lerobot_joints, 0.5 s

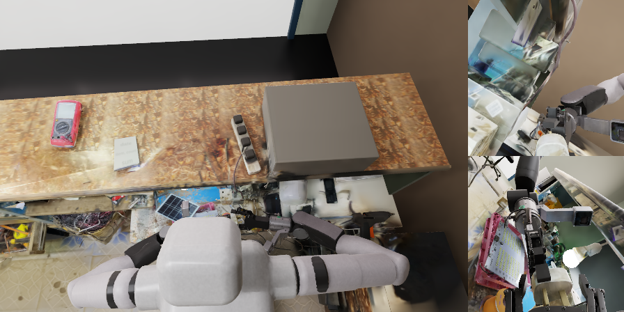R joints -1 71 -56 -110 -37 -39 -23, 222 -57 154, 22 97 -8, 53 -5 85, 70. L joints 0 47 61 -102 -58 -17 -40, 212 -53 141, 16 -98 9, -84 -9 54, 47. Camera -4 -44 1218, 42 -2 -91, -7 -100 0
{"right_j1.pos": -1.2, "right_j2.pos": 70.6, "right_j3.pos": -55.6, "right_j4.pos": -109.7, "right_j5.pos": -36.8, "right_j6.pos": -39.4, "right_j7.pos": -22.7, "right_grip.pos": 99, "left_j1.pos": -0.4, "left_j2.pos": 46.8, "left_j3.pos": 61.2, "left_j4.pos": -101.5, "left_j5.pos": -57.8, "left_j6.pos": -16.6, "left_j7.pos": -39.6, "left_grip.pos": 67}

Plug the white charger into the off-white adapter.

{"right_j1.pos": -2.3, "right_j2.pos": 73.7, "right_j3.pos": -55.3, "right_j4.pos": -109.1, "right_j5.pos": -38.3, "right_j6.pos": -41.4, "right_j7.pos": -26.6, "right_grip.pos": 99, "left_j1.pos": -0.4, "left_j2.pos": 46.9, "left_j3.pos": 61.1, "left_j4.pos": -101.5, "left_j5.pos": -57.8, "left_j6.pos": -16.6, "left_j7.pos": -39.5, "left_grip.pos": 3}
